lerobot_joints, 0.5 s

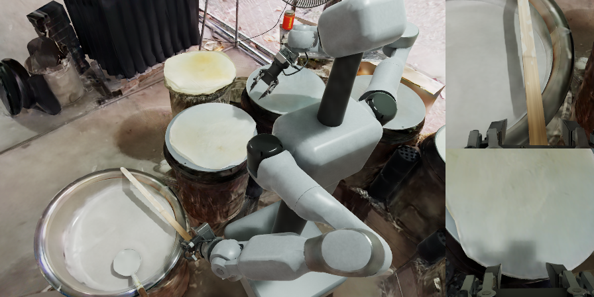R joints -131 -36 110 114 35 -22 -57, 416 -22 925, 13 51 -85, 83 41 37, 47. L joints 163 -91 -77 -131 -49 -1 25, 43 459 747, 70 19 -69, 27 -96 1, 55. Camera -415 549 1785, 57 -29 -77, -44 -90 1
{"right_j1.pos": -131.3, "right_j2.pos": -36.1, "right_j3.pos": 109.5, "right_j4.pos": 114.1, "right_j5.pos": 35.1, "right_j6.pos": -21.8, "right_j7.pos": -56.9, "right_grip.pos": 54, "left_j1.pos": 163.1, "left_j2.pos": -91.2, "left_j3.pos": -76.7, "left_j4.pos": -130.7, "left_j5.pos": -48.6, "left_j6.pos": -1.1, "left_j7.pos": 25.1, "left_grip.pos": 62}

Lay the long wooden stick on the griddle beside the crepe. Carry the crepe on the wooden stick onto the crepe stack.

{"right_j1.pos": -128.2, "right_j2.pos": -42.9, "right_j3.pos": 107.4, "right_j4.pos": 119.9, "right_j5.pos": 35.2, "right_j6.pos": -29.3, "right_j7.pos": -56.2, "right_grip.pos": 44, "left_j1.pos": 164.7, "left_j2.pos": -88.7, "left_j3.pos": -71.2, "left_j4.pos": -129.6, "left_j5.pos": -46.7, "left_j6.pos": -6.5, "left_j7.pos": 20.6, "left_grip.pos": 62}
